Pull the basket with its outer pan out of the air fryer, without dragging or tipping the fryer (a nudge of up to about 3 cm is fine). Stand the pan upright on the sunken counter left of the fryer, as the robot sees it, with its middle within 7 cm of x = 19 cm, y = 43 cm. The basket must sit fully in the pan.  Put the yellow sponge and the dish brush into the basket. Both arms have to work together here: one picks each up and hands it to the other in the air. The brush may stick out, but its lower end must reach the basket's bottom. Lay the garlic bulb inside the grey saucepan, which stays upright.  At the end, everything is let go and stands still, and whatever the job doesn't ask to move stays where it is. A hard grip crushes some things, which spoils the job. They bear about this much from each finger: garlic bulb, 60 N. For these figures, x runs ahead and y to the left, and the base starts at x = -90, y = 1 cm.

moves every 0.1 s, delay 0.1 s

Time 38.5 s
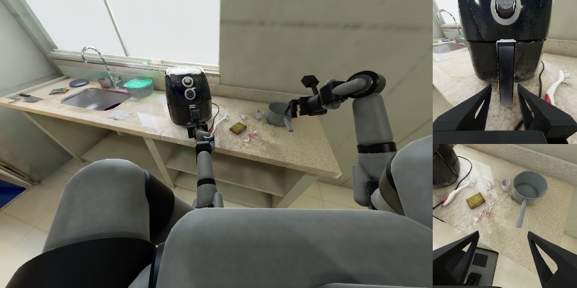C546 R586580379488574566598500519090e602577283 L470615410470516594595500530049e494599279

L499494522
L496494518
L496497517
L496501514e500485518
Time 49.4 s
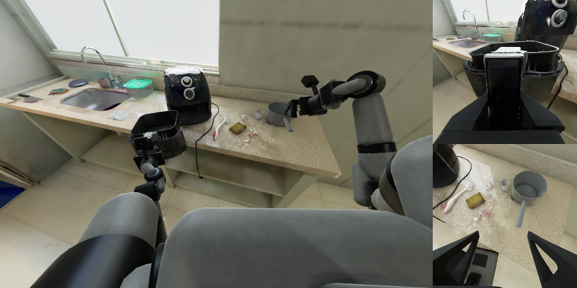C546 R586580379488574566598500519090e602577283 L430612357473517595596499527030e478611232

L501512498
L501514498e494499495
L501515498e493499495
L500517498
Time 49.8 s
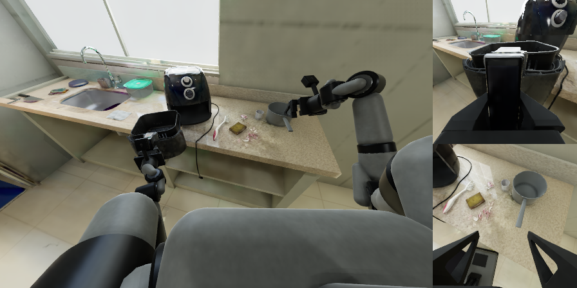C546 R586580379488574566598500519090e602577283 L429612357473515595596500527030e478611232

L500515498497500499490
L501514498497500499490
L501512498497500499490
L501512497497500499490
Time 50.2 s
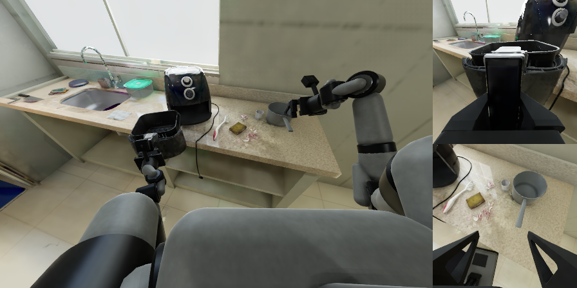C546 R586580379488574566598500519090e601577283 L429614357473515595596500527030e477611231

L501511497497500499490
L501511498497500499490
L501511498497500499490
L501511498497500499490
L501511498497500499490
L501511497497500499490 B500504500
L501511497497500499490 B500509500
L501511498497500499490 B501514500
L501511498497500499490 B501517500
L500511498497500499490 B501519499
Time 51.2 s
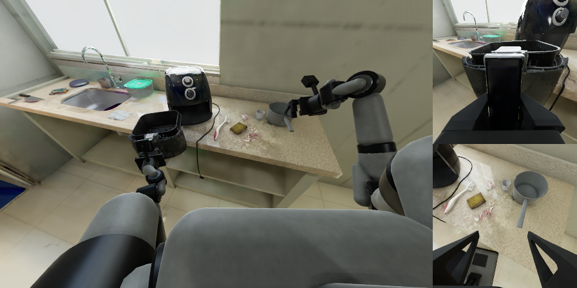C546 R586580379488574566598500519090e602577283 L430614357474515595596500527030e477611231

L500510497497499499490 B502518500
L500510497497499499490 B503518500
L500510497497499499490 B504517500
L498511497497499499490 B505517500
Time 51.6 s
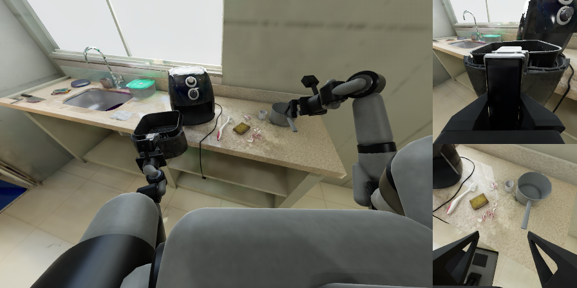C546 R586580379488574566598500519090e602577283 L430614357474516595597500526030e476611231

L498511497497499499490 B505516500
L498510497497499499490 B506516500
L498510497497499499490 B507515500
L499509497 B508515500
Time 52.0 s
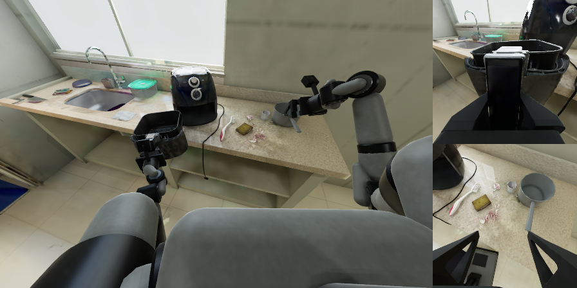C546 R586580379488574566598500519090e602577283 L430614357474516595596500527030e476611231

L499508497 B509515500
L500507497 B509515500
L500506498 B510514500
L500504499 B510514500
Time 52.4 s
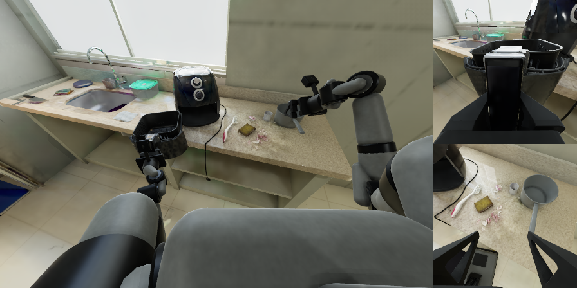C546 R586580379488574566598500519090e602577283 L430615357473517595596500527030e476611231

L500502499 B511514500
B512514500
B513514500
B514514500
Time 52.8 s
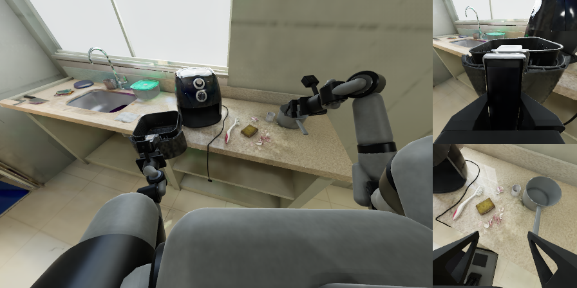C546 R586580379488574566598500519090e602577283 L430616356473518595596500527030e476611231

B514513500
B514513500
L501497501 B514512500
L501497501 B515511500
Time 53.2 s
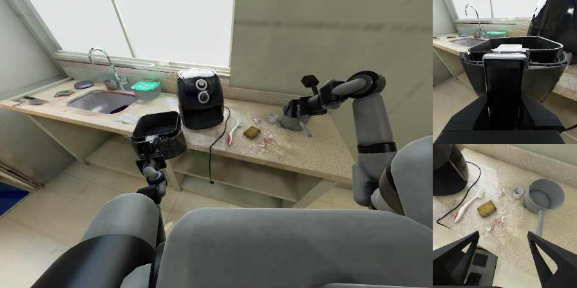C546 R586580379488574566598500519090e602577283 L430617356473519594596500528030e477611231

L501498501 B515510500
L501499501 B515510500
L501498501 B515509500
L501498501 B515509500
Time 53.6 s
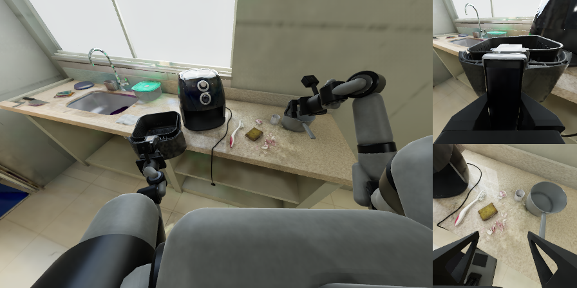C546 R586580379488574566598500519090e602577283 L430617356473519594596500528030e477611231

L501498501 B516509500
L501498501 B516509500
L501498501 B516509500
L500498501 B517508500
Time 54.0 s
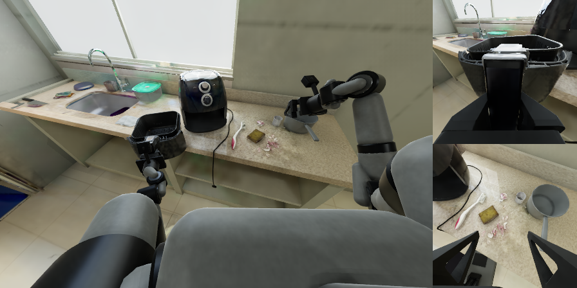C546 R586580379488574566598500519090e602577283 L430617356473519594596500528030e477611231

B517508500
B518508500
B518508500
B518508500
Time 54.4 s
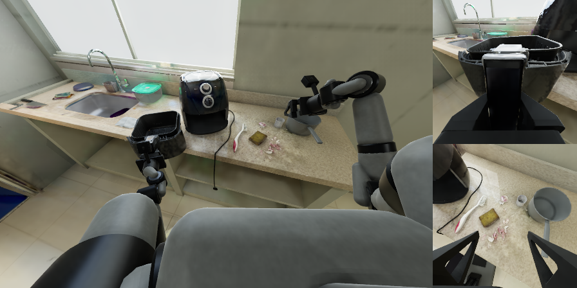C546 R586580379488574566598500519090e602577283 L430617356473518594596500528030e477611231

B518507500
B518507500
B513506500
B509504500
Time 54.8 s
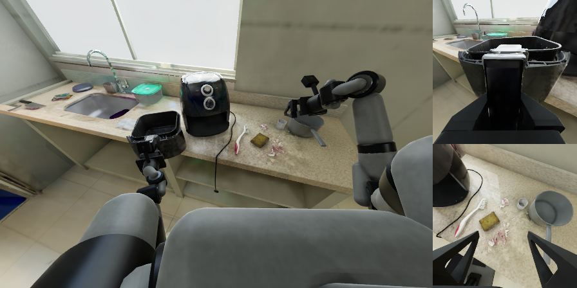C546 R586580379488574566598500519090e602577283 L430616356473518595596500528030e477611230

B504503500
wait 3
B503506498
B505510495
B506515493
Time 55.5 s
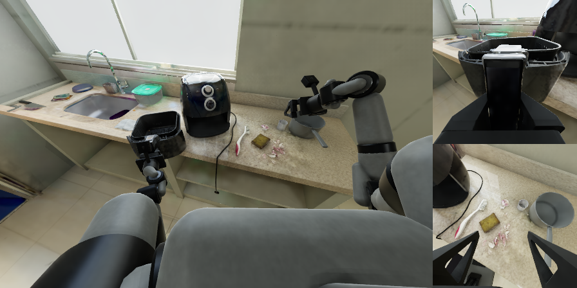C546 R586580379488574566598500519090e601577283 L430616356473518595596500527030e476611231

B507517493
B507518493
B507518492
B507518492
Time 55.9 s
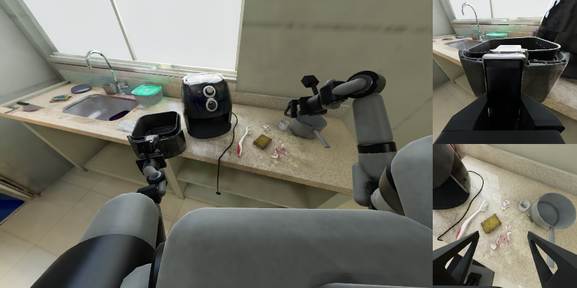C546 R586580379488574566598500519090e602577283 L430616356473518595596500527030e477611231

B507518492
B507518492
B508518492
B508518491
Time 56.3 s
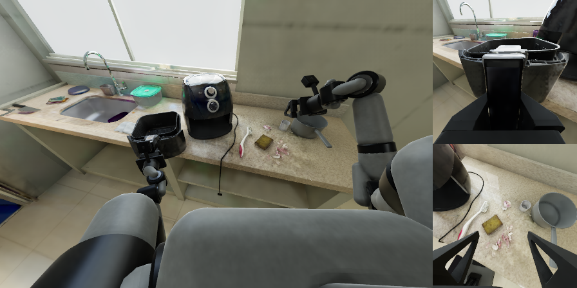C546 R586580379488574566598500519090e602577283 L430616356473518595596500527030e477611231

B508517491
B508517491
B507517491
B507517491
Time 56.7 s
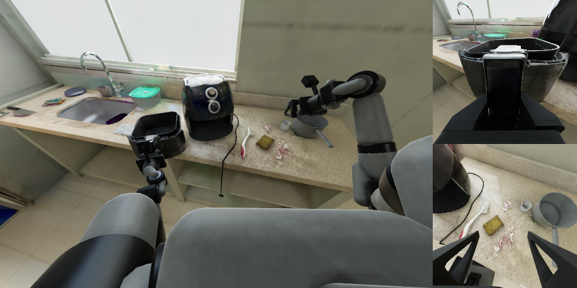C546 R586580379488574566598500519090e602577283 L430616356473518595596500527030e476611231

B507517491
B507517490
B508517491
B508517491
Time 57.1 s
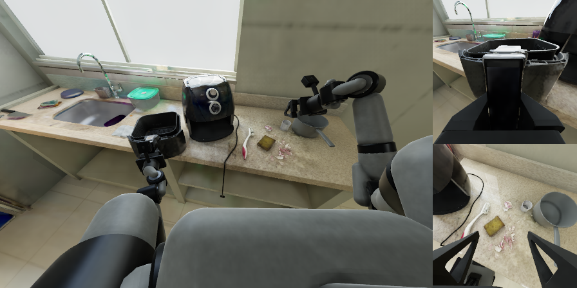C546 R586580379488574566598500519090e602577284 L430616356473518595596500527030e477611231

B508517491
B507517490
B507518490
B507518490
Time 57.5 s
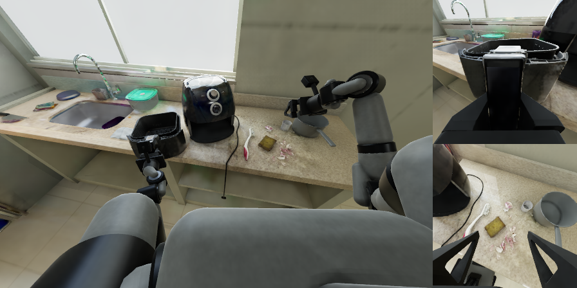C546 R586580379488574566598500519090e601577283 L430616356473518595596500527030e476611231

B507518490
B507518490
B507518490
B507518490
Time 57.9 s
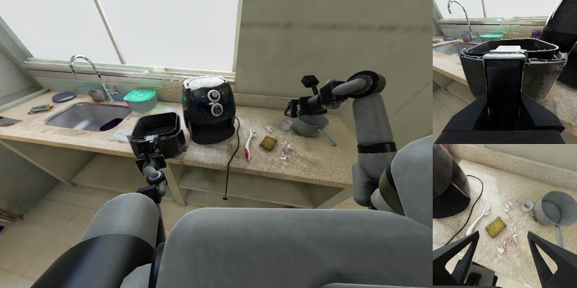C546 R586580379488574566598500519090e602577283 L430617356473518595596500527029e477611231

B507518490
B507518490
B507517490
B507517490
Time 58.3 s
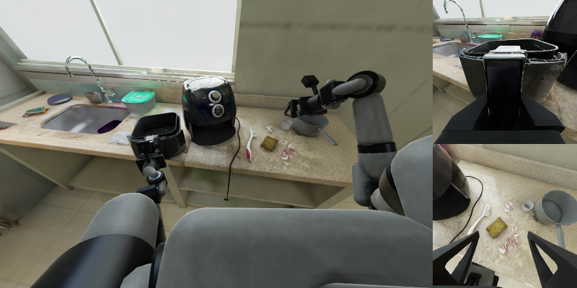C546 R586580379488574566598500519090e602577283 L430616356473518595596500527029e477611231

B507517490
B507518489
B507518489
B506519489
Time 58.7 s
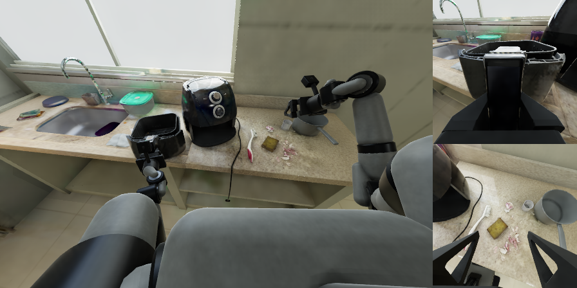C546 R586580379488574566598500519090e602577283 L430616356473518595596500527029e476611231

B506519490
B506519490
B506518490
B506518489
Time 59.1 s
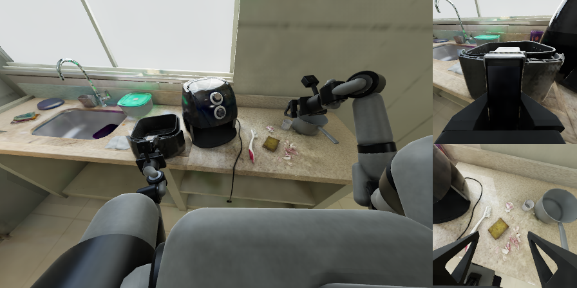C546 R586580379488574566598500519090e602577283 L430617356473518595596500527029e477611231

B506518489
B506518489
B505518490
B505518490
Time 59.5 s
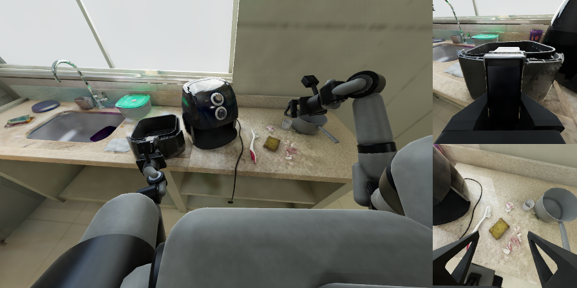C546 R586580379488574566598500519090e602577283 L430617356473519594596500527029e477611231

L500498500 B505518490
L500498501 B506518489
L500497501 B505518489
L500497501 B505518489
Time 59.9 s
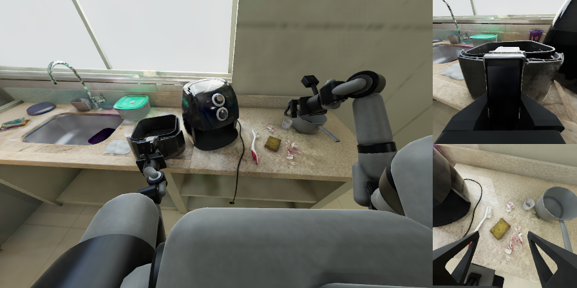C546 R586580379488574566598500519090e602577283 L430618356473519594596500527029e477611231

L500497501 B504518490
L500498501 B504518490
L500498501 B504518490
L500497501 B504518490
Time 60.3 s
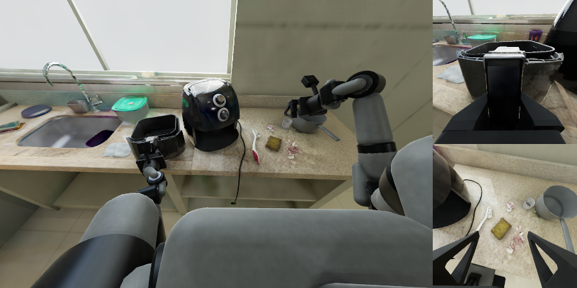C546 R586580379488574566598500519090e602577283 L430618356473519594596500527029e477611231

L500498501 B504518490
B503519490
B503519489
B503519489
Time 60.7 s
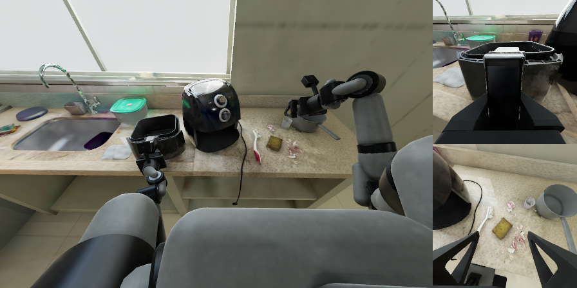C546 R586580379488574566598500519090e602577283 L430617356473519595596500527029e477611231

B504518490
B504518490
B504518490
B503518490
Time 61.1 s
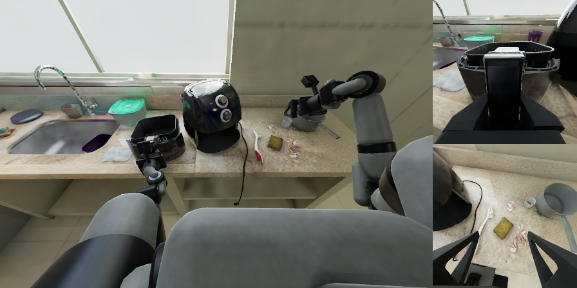C546 R586580379488574566598500519090e602577283 L430617356473519595596500527029e477611231

B503518490
B502518490
B502518489
B501518489
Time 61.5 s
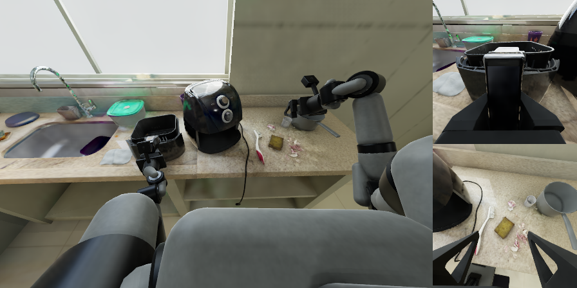C546 R586580379488574566598500519090e602577283 L430617356473518595596500527029e477611231

B501518490
B501519490
B501519490
B501519490
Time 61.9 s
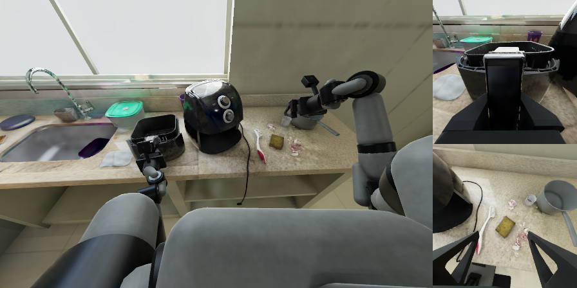C546 R586580379488574566598500519090e602577283 L430617356473518595596500527029e477611231

B501518490
B501518490
B501518490
B501518489
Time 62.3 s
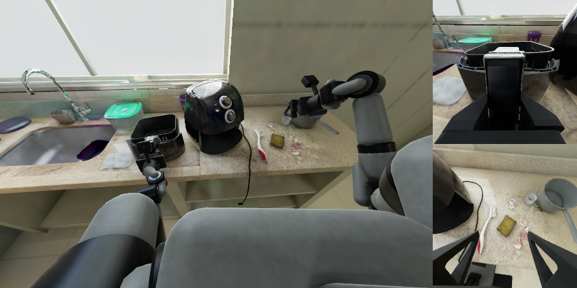C546 R586580379488574566598500519090e602577283 L430617356473518595596500527029e476611231

B501519489
B500519489
B500514493
B500509496
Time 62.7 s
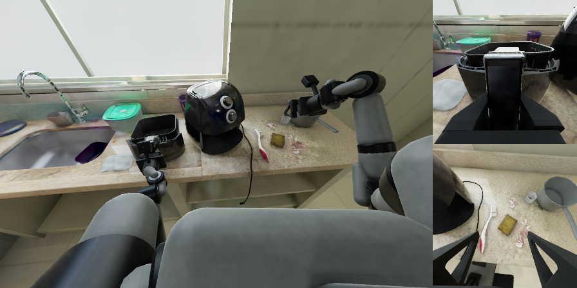C546 R586580379488574566598500519090e602577284 L430617356473518595596500527029e477611231

hold
hold
hold
hold
R500512502500506500500 L497501507
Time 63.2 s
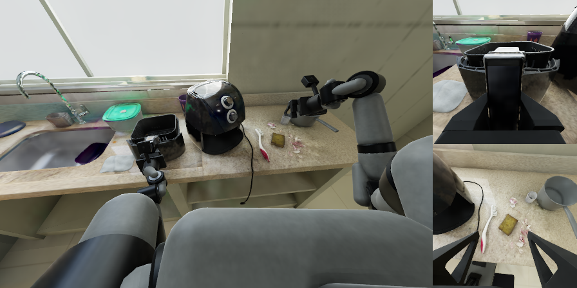C546 R586580379488574566598500519090e599579283 L430617356473518595596500527029e476610232

R501525504500511500500 L494501515
R497536503499514501500 L493498519
R497536504498515501500 L494499518501500500490
R494526503498511502500 L495500512
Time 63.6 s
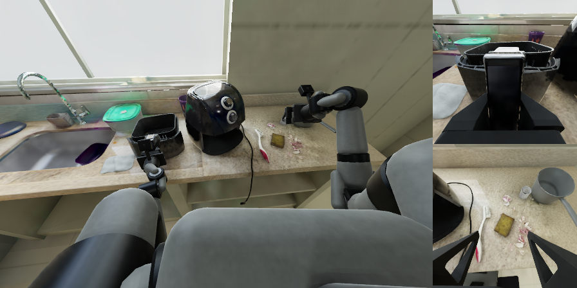C546 R588593382502574567600497500090e589588283 L427619363473518594596500528029e475611237

R495526504499511502500 L495501511
R500531505499514501500 L495502512501499500490
R496529503499510502500 L495502510
R496529502499509502500 L497505506
